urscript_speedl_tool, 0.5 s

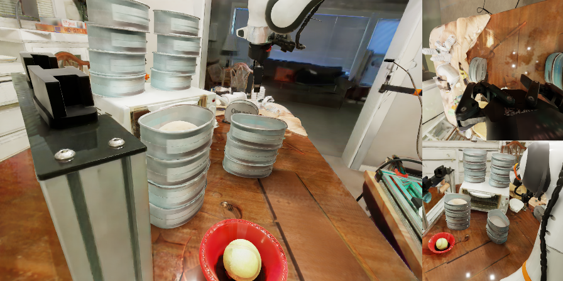R 191 138 799, 18 94 28, -13 31 -94, 88. Camera 363, 4 44 90, 100 -10 0

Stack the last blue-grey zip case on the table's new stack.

speedl(in_tool([-0.016, -0.118, 0.079, -0.27, -0.10, -0.01]), a=5)
rq_move(1)
